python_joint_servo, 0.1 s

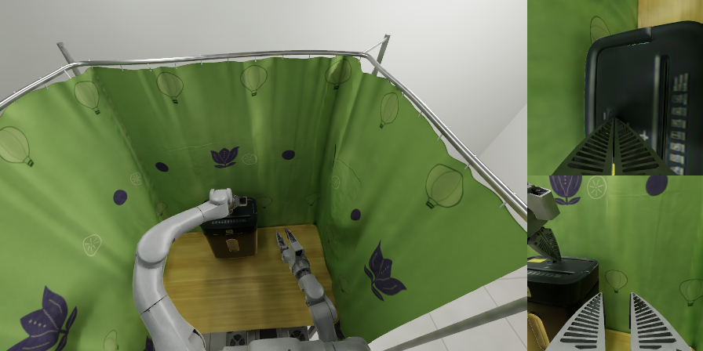R joints -93 -4 -14 -159 -3 -59 2, 522 -94 419, 94 24 -24, 24 -97 0, 38. L joints -50 34 123 -93 -42 47 -37, 701 164 416, 50 0 -87, -87 -1 -50, 0. Camera -51 27 1428, 69 -4 -72, -6 -100 -1
right.servo_j([-1.619, -0.073, -0.241, -2.768, -0.050, -1.036, 0.032])
right.gripper.move(0.038)
left.servo_j([-0.873, 0.587, 2.153, -1.629, -0.737, 0.820, -0.644])
left.gripper.move(0.000)

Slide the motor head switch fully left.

right.gripper.move(0.040)
left.servo_j([-0.870, 0.590, 2.153, -1.637, -0.736, 0.823, -0.634])
